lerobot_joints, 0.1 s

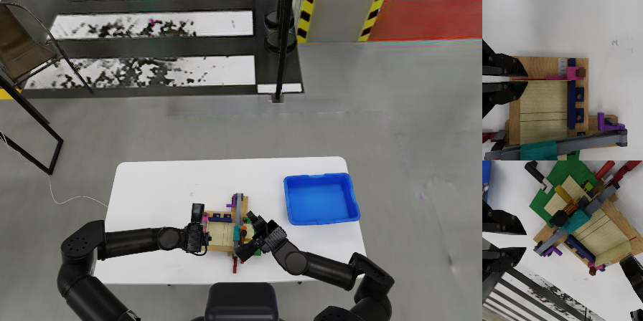R joints -41 -45 67 -129 61 30 69, 441 -44 183, 58 26 -77, 52 61 60, 20. L joints -93 54 -117 -123 140 11 61, 373 159 106, 25 -1 -97, -5 -100 -1, 7. Camera 55 -30 1339, 49 2 -87, 1 -100 -2
{"right_j1.pos": -40.7, "right_j2.pos": -44.7, "right_j3.pos": 66.5, "right_j4.pos": -128.9, "right_j5.pos": 61.1, "right_j6.pos": 30.4, "right_j7.pos": 68.8, "right_grip.pos": 19, "left_j1.pos": -93.0, "left_j2.pos": 53.7, "left_j3.pos": -117.4, "left_j4.pos": -122.6, "left_j5.pos": 139.8, "left_j6.pos": 11.2, "left_j7.pos": 60.8, "left_grip.pos": 7}

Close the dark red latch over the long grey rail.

{"right_j1.pos": -40.7, "right_j2.pos": -44.7, "right_j3.pos": 66.5, "right_j4.pos": -128.9, "right_j5.pos": 61.1, "right_j6.pos": 30.4, "right_j7.pos": 68.8, "right_grip.pos": 20, "left_j1.pos": -93.8, "left_j2.pos": 54.3, "left_j3.pos": -117.0, "left_j4.pos": -123.5, "left_j5.pos": 140.2, "left_j6.pos": 11.5, "left_j7.pos": 61.1, "left_grip.pos": 6}
